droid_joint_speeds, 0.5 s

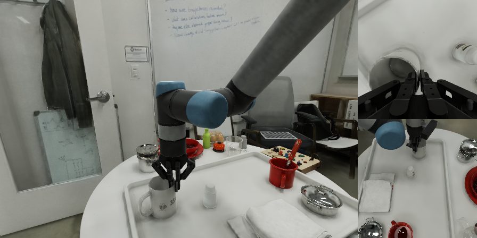R joints -171 -44 94 -140 -90 43, 629 238 94, 0 0 -100, -56 -83 0, 6. Camera 223 434 414, 85 -46 -25, -48 -88 -3

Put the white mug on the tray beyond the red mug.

[-0.09, -0.23, 0.05, 0.18, 0.00, 0.06, 1.00]
